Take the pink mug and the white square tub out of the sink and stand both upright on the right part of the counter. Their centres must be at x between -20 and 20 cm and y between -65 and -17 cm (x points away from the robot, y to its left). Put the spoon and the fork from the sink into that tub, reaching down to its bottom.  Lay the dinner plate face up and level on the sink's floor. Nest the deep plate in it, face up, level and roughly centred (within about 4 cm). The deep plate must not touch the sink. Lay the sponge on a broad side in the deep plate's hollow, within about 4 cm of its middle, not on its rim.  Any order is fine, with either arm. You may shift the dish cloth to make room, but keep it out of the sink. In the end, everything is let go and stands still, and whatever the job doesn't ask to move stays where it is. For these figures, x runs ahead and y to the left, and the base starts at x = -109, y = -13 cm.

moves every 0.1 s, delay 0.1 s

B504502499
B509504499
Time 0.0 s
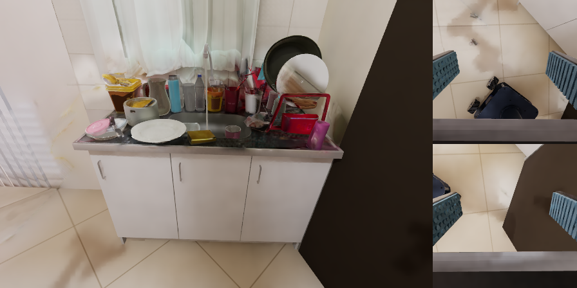C530 R620578320500595530575480563086 L372576313498595530574481564086 E500530

B513505499
B517507499
B518507498
B518508498
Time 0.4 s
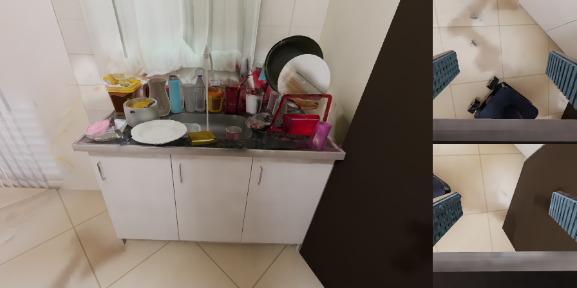C531 R625578317500595530576481562085 L376577311498595530575481564086 E500530

B518508498
B517508498
B517508498
B517508498
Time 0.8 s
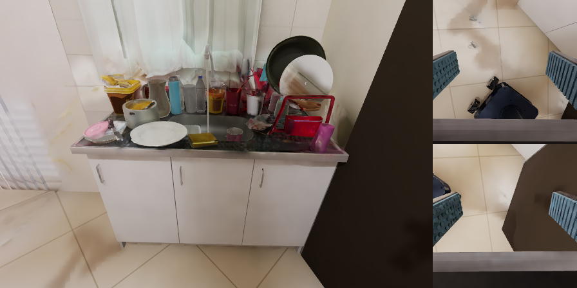C530 R622572310501595530577481561085 L373570311499595530576481562086 E500530

B517507498
B518507499
B518507499
B518508498
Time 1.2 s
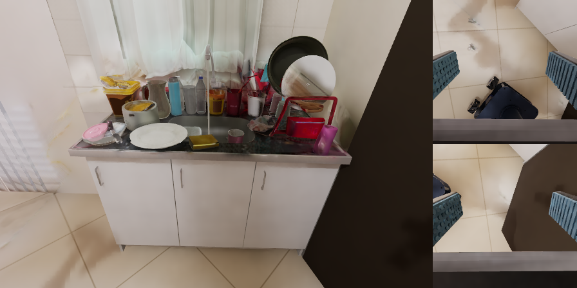C531 R624576318500595530576481562085 L376575315499595530576481563086 E500530

B518508498
B517508498
B517508498
B517508498
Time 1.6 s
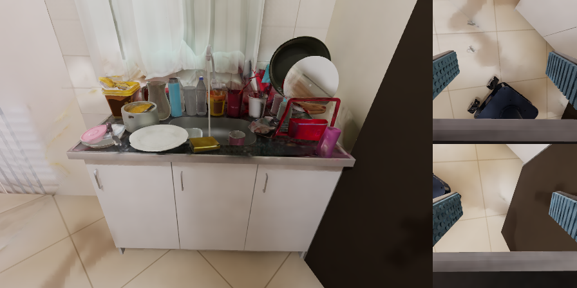C531 R621577315500595530577481561085 L373575314499595530576481562086 E500530

B517508498
B518508498
B518508498
B518508498
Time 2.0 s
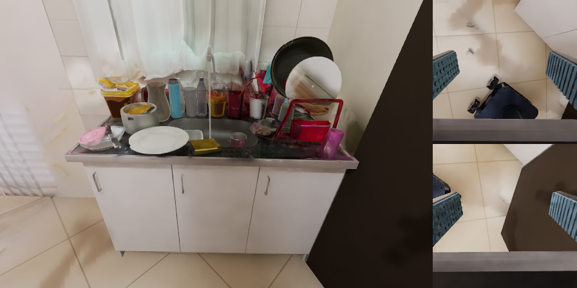C531 R618575319501595530577481561085 L370574319499595530576481562086 E500530

B517507498
B517507498
B517507498
B517508498
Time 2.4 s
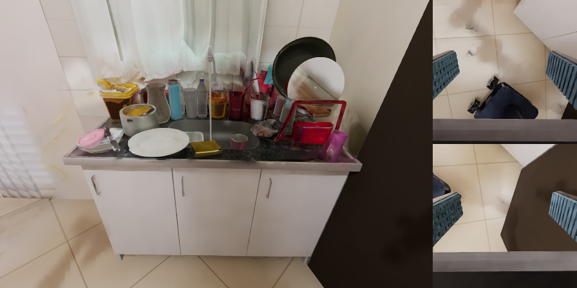C531 R623572316500595530576481562085 L374570312499595530575481563086 E500530

B518508499
B518508499
B518508498
B518508498
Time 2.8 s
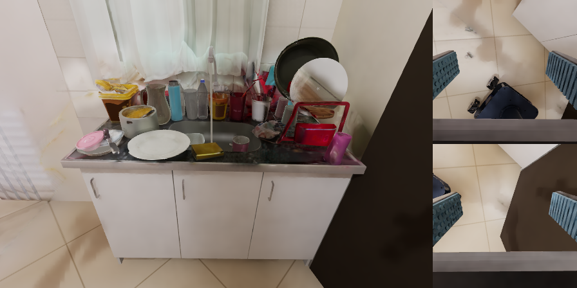C531 R621574311500595530577481561085 L373572310499595530576481562086 E500530

B517508498
B517508498
B517508498
B517507498
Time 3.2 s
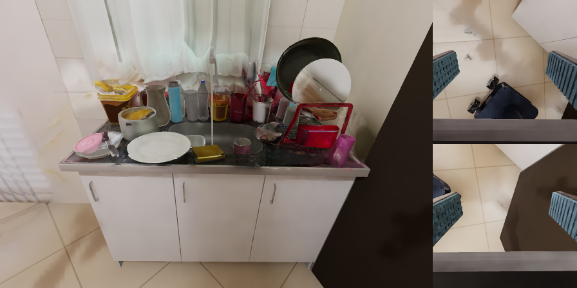C531 R622576317500595530576481562085 L373574314499595530576481563086 E500530

B518507498
B518507499
B518508499
B517508498
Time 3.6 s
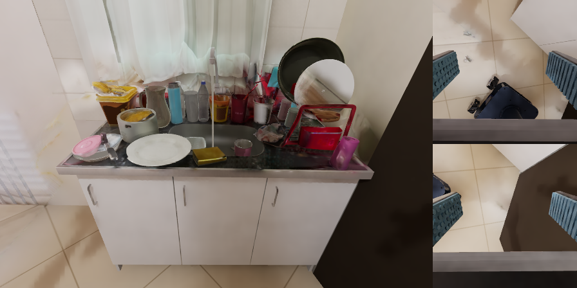C531 R623576315500595530577481561085 L374574314499595530576481562086 E500530

B517508498
B517508498
B517508498
B518508498
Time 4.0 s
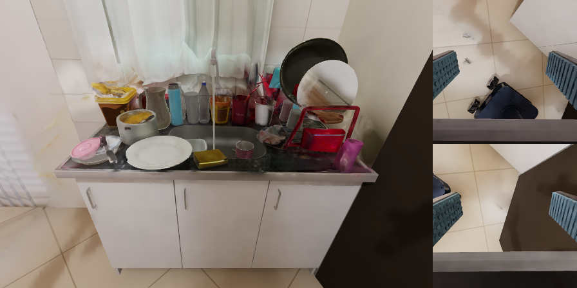C531 R621577317500595530576481562085 L373575314499595530575481563086 E500530

B518508498
B518508498
B517508498
B517508498
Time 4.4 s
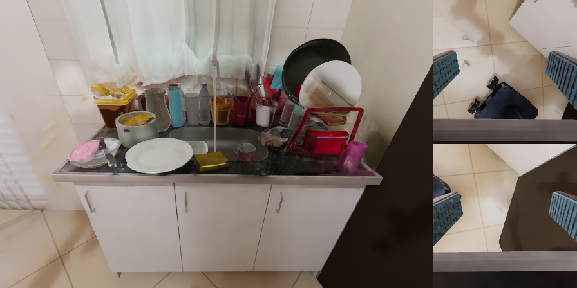C530 R624571319500595530576481562085 L375570315499595530575481563086 E500530

B517507498
B517507499
B518507499
B518508498
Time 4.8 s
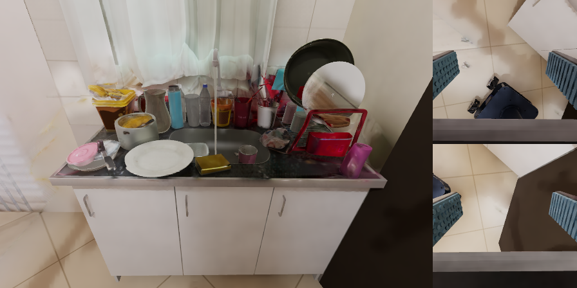C531 R621574318500595530576481562085 L372572314499595530575481563086 E500530

B518508498
B518508498
B517508498
B517508498
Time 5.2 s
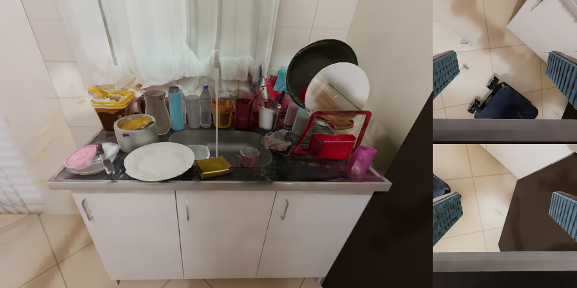C530 R622575318500595530576481562085 L374573314499595530575481563086 E500530

B517508498
B517508498
B518508498
B518508498
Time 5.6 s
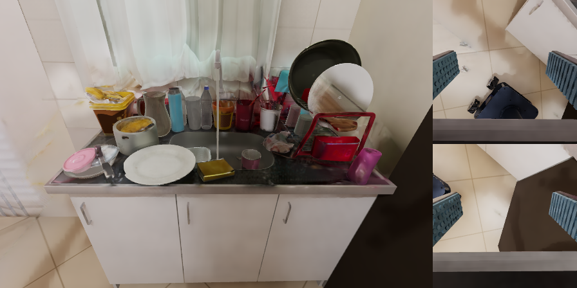C531 R623574316500595530576481562085 L374573313499595530575481563086 E500530

B518508498
B517507498
B517507498
B517507499
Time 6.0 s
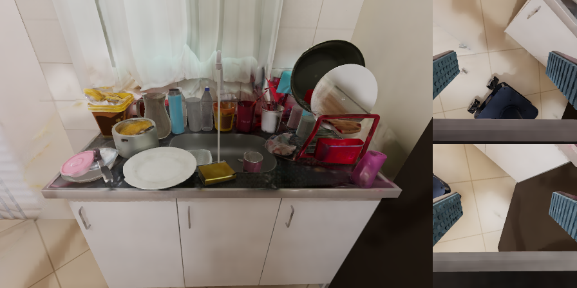C531 R622577315500595530576481561085 L374575313499595530576481563086 E500530

B517508499
B518508498
B518508498
B518508498
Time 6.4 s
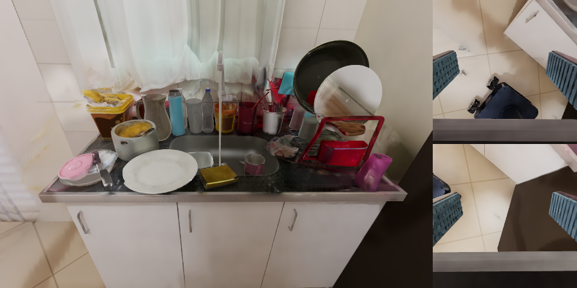C531 R623576316500595530577481561085 L375575315499595530576481562086 E500530

B517508498
B517508498
B517508498
B517508498
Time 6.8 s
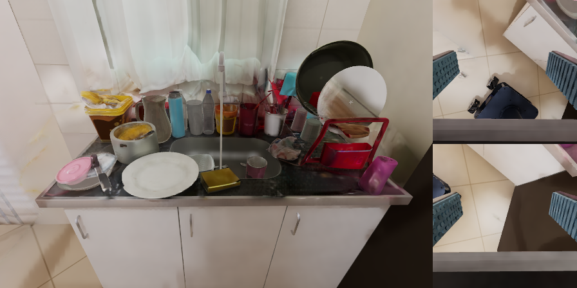C531 R621579314500595530576481562085 L372578311499595530575481563086 E500530

B518508498
B518508498
B518507498
B517507499
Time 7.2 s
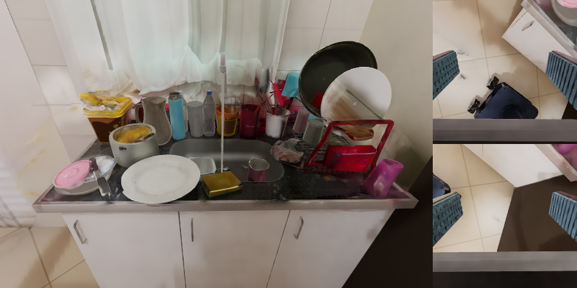C530 R622576317500595530576481561085 L373574315499595530576481563086 E500530

B517507499
B517508498
B517508498
B518508498
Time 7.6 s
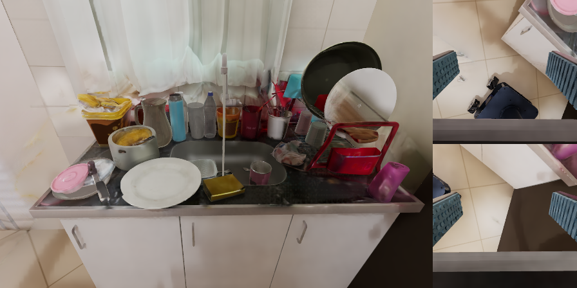C531 R622576315500595530577481561085 L374574314499595530576481562086 E500530

B518508498
B517508498
B517508498
B517508498
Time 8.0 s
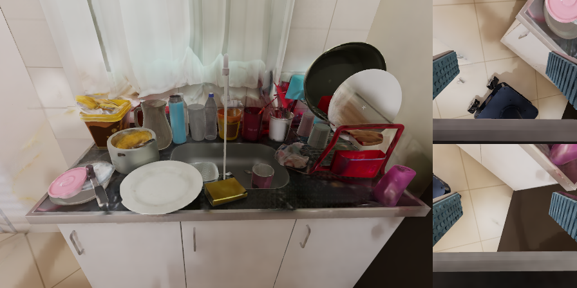C530 R622576316500595530576481562085 L374574313499595530576481563086 E500530

B517508498
B518508498
B518508498
B518507499
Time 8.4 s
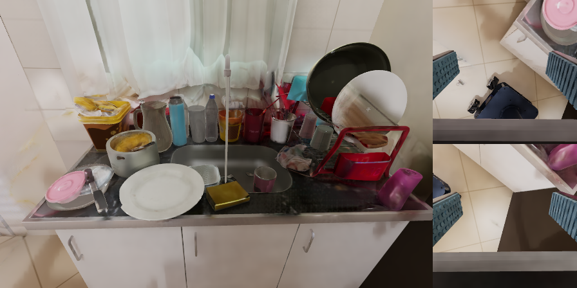C531 R622577317500595530577481561085 L374575315499595530576481562086 E500530

B517507499
B517507498
B517508498
B517508498
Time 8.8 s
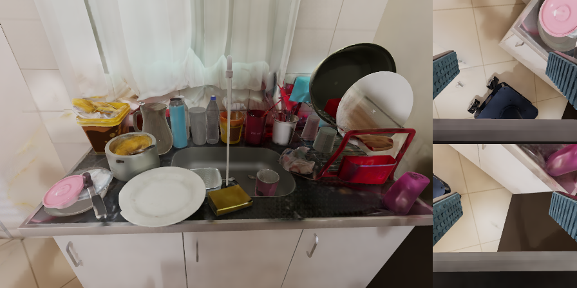C531 R619578316500595530577481561085 L371576315499595530576481562086 E500530

B518508498
B518508498
B518508498
B517508498
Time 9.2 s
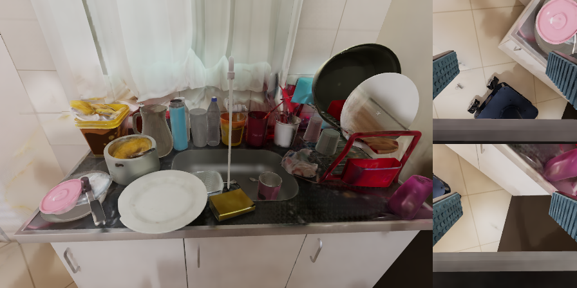C531 R622575316500595530576481562085 L373573313499595530576481563086 E500530

B517508498
B517508498
B517508499
B518508499
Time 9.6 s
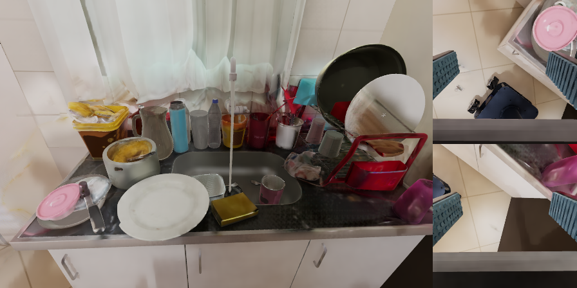C531 R623577315500595530577481561085 L375575314499595530576481562086 E500530

B518508498
B518508498
B517507498
B517507498
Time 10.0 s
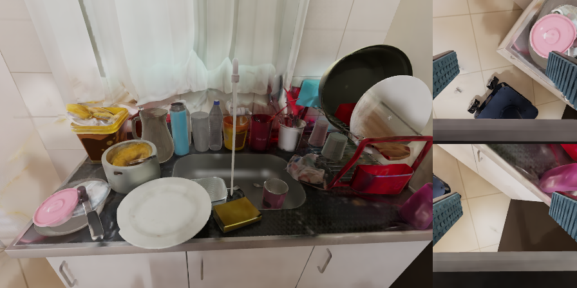C530 R621576323500595530576481562085 L373575318498595530575481563086 E500530

B517507498
B517508498
B517508498
B517508498
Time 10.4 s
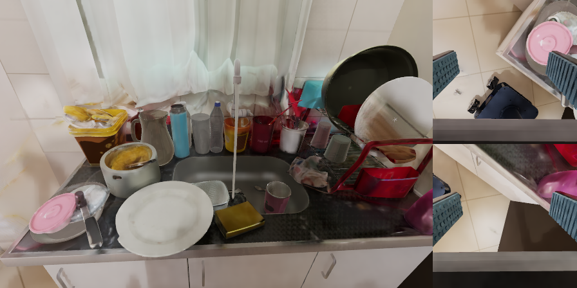C531 R620577319500595530576481561085 L372575317499595530576481563086 E500530

B518508498
B518508498
B518508498
B517508499
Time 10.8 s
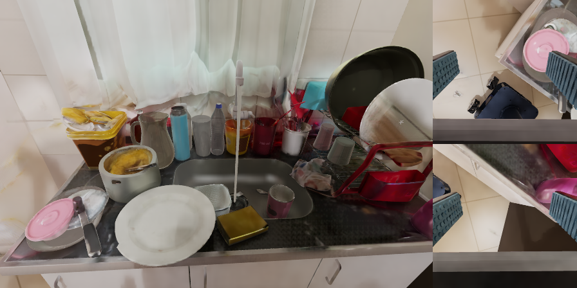C531 R623578316500595530576481562085 L374576313499595530576481563086 E500530

B517508499
B517508498
B517508498
B518508498
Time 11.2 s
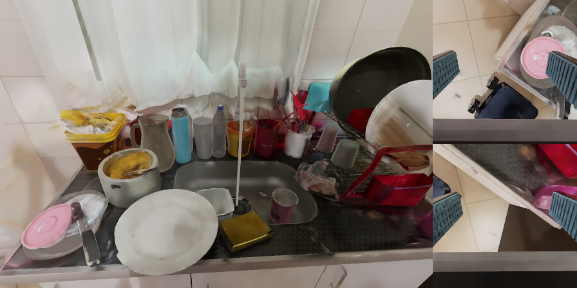C531 R622576316500595530577481561085 L374574314499595530576481562086 E500530

B518507498
B518507498
B517508498
B517508498
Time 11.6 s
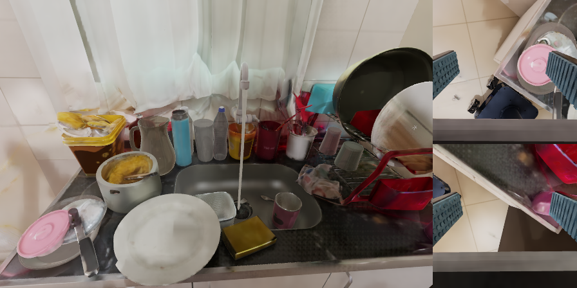C531 R622577317500595530576481561085 L374575314499595530576481563086 E500530

B517508498
B517508498
B517508498
B517508498
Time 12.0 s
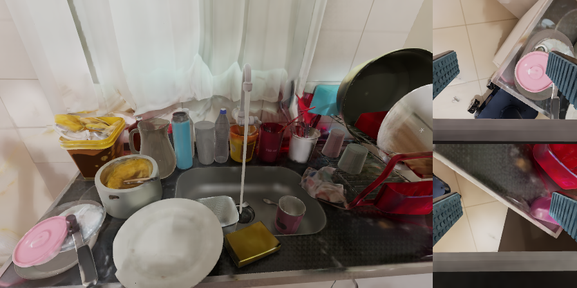C531 R623575313500595530577481561085 L375573313499595530576481562086 E500530

B518508498
B518508499
B518508499
B517508498
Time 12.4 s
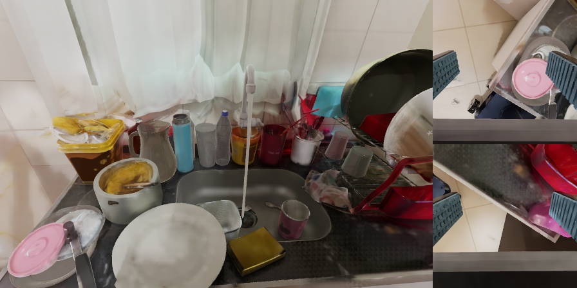C531 R625575317500595530577481561085 L376573316499595530576481562086 E500530

B517507498
B517507498
B517507498
B517508498
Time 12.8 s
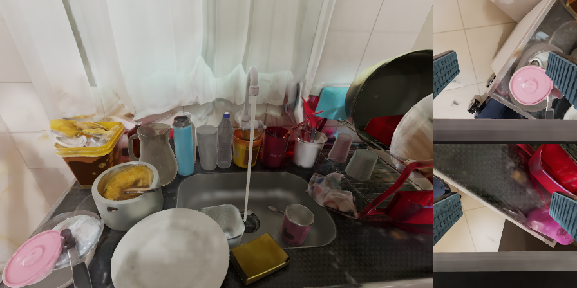C531 R624574322500595530576481562085 L376572319499595530575481563086 E500530

B518508498
B518508498
B518508498
B517508498
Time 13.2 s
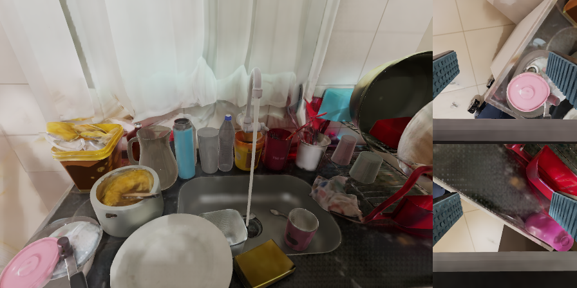C531 R622577317500595530576481562085 L374575315499595530576481563086 E500530

B517508499
B517508499
B517508498
B518508498
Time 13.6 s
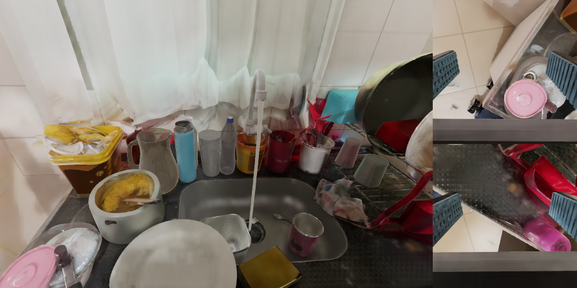C531 R623578316500595530576481562085 L375576314499595530576481563086 E500530

B513506499
B508504499
hold
hold
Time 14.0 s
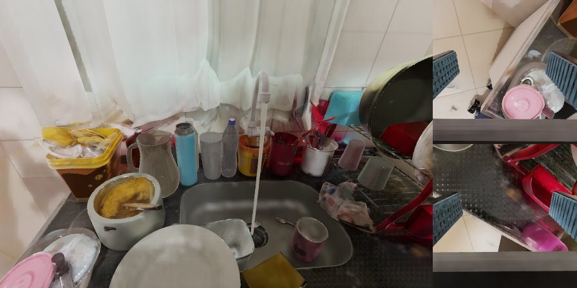C530 R625575318500595530576481562085 L376573315499595530575481563086 E499531

hold
hold
E406585
E406585
E452539
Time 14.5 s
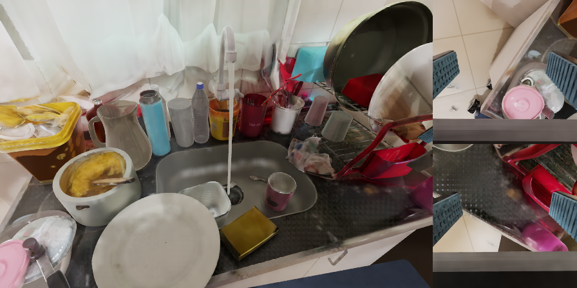C540 R605574330496595530566481572085 L359572290494595529565481573086 E490540

E490507
hold
hold
R488504500499495500500
R476507500497490501500
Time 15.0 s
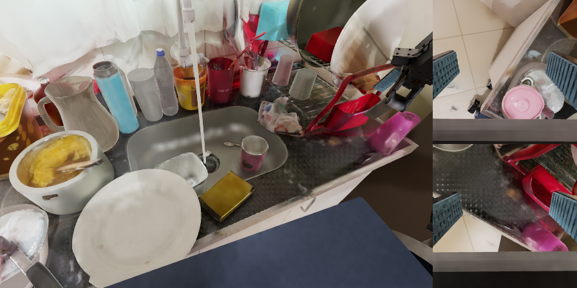C548 R592573347491595528553481583085 L357571267489595528552481583086 E481547

R462514500496488501466
R451519500495487501466
R447523499495487501460
R446526499495487500479
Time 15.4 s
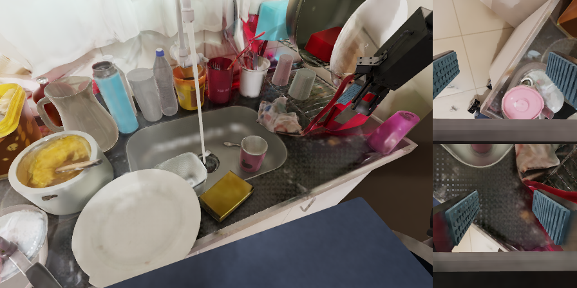C548 R574580347484597520536487592048 L357571267489595528552481583086 E481547

R448531499496489500500
R451536499497490501500
R457541499497492501500
R459545499497493500500
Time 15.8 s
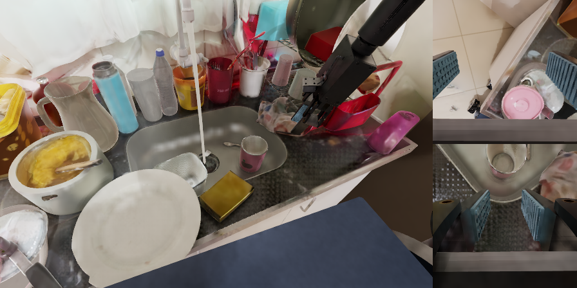C548 R554591348481597513522491597034 L357571267489595528552481583086 E481547

R463543500498495500500
R466541499498496500500
R475530499498496500500
R483521499499497500500
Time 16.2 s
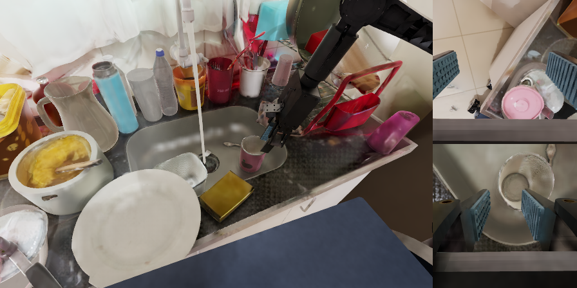C548 R537610347479598507513495599034 L357571267489595528552481583086 E481547

R492510499
R499503499
hold
hold
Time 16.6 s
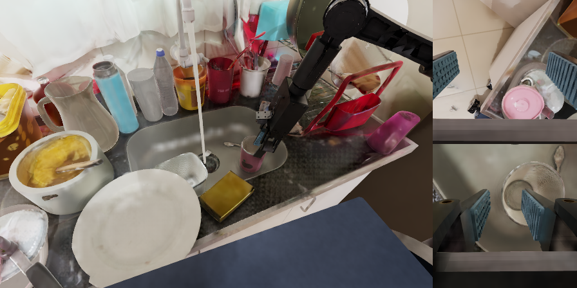C548 R534614347479598506511496599034 L357571267489595528552481583086 E481547

R497505500
R495510499
R497510499
R499509499
R499506499
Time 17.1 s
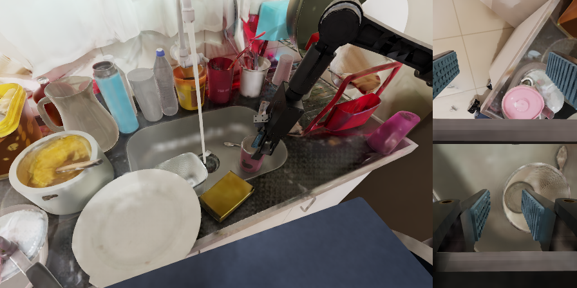C548 R532618347479598507511496599034 L357571267489595528552481583086 E481547

hold
hold
hold
R501506500500500499495
R501512500500500499495
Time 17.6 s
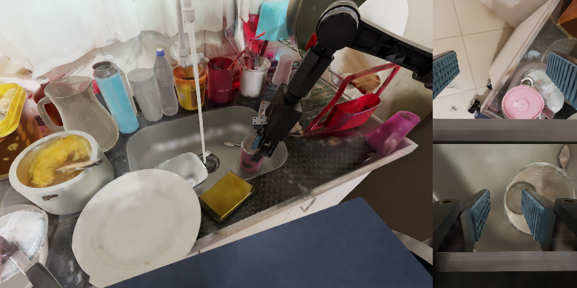C548 R532619346479598507511496599034 L357571267489595528552481583086 E481547

R500514500500500499490
R500513500500500499494
R500507499500500500473
R500502499500500500477
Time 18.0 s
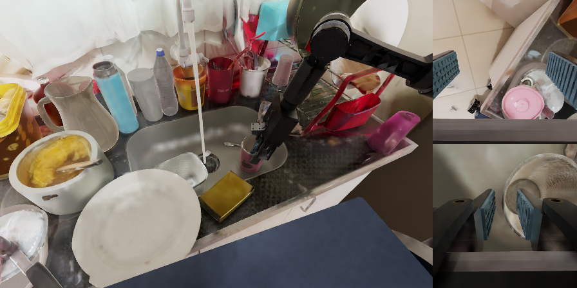C548 R532624346481598507511495599017 L357571267489595528552481583086 E481547

R500500500500500500489
R500500500499500500495
R500500500500500500495
R500500500500500500495
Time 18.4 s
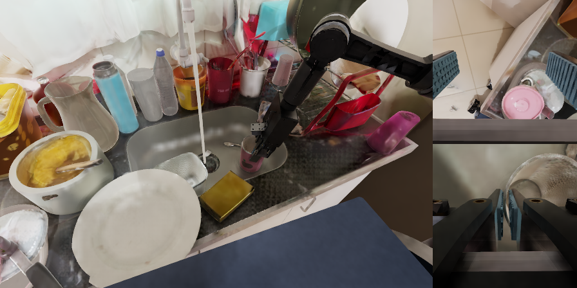C548 R532624347480598507512495599005 L357571267489595528552481583086 E481547

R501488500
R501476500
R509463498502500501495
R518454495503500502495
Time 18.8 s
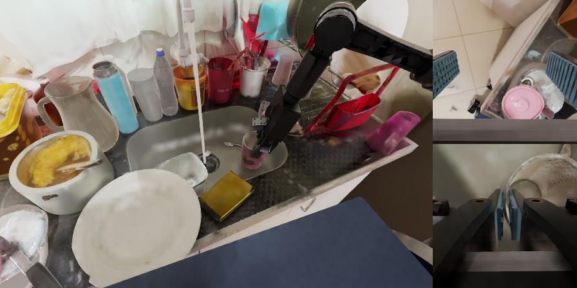C548 R533617346480598507512495599005 L357571267489595528552481583086 E481547

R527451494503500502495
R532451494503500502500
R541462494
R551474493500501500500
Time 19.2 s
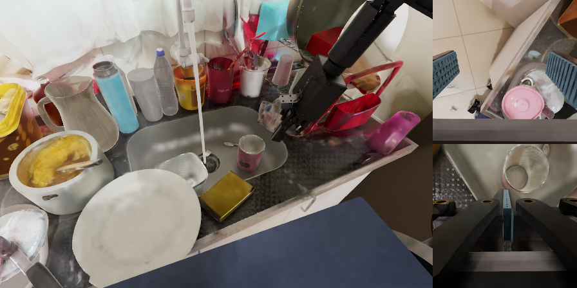C548 R546598344478597511511492599000 L357571267489595528552481583086 E481547

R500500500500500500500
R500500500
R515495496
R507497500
